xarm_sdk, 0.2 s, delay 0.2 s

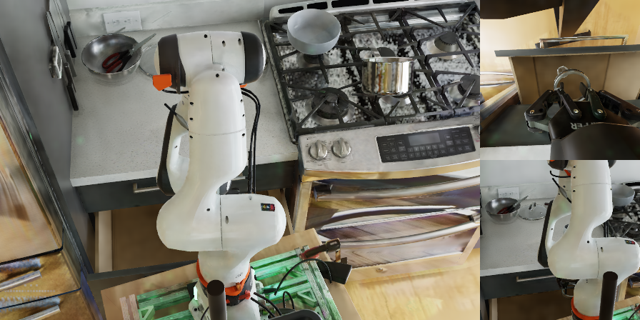R 322 -70 -88, -2 1 -100, 21 98 0, 45. Camera -626 161 1381, 59 -19 -78, -30 -95 0
arm.set_servo_cartesian([321.8, -69.5, -87.7, 179.9, -1.2, 168.0])
arm.set_gripper_position(431)

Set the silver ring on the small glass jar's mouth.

arm.set_servo_cartesian([323.3, -71.8, -158.0, 180.0, 0.0, 167.8])
arm.set_gripper_position(720)
